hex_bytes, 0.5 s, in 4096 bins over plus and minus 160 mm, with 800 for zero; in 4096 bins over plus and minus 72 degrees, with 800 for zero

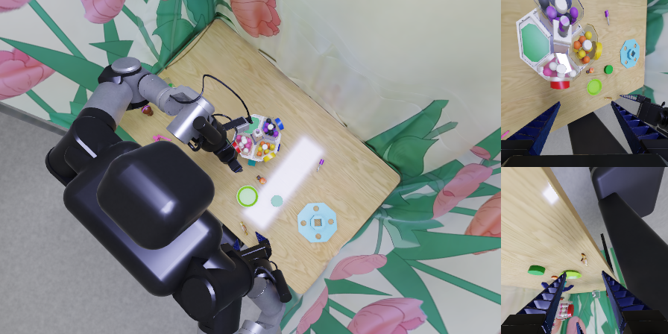R -9 1179 -106, -17 86 47, -94 0 -35, 71. L -53 1044 162, 37 91 -20, 52 -38 -76, 102. Camera 1235, 0 99 13, 100 0 0

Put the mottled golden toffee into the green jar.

8008008008008008004FF7E14667638DE8315CB000
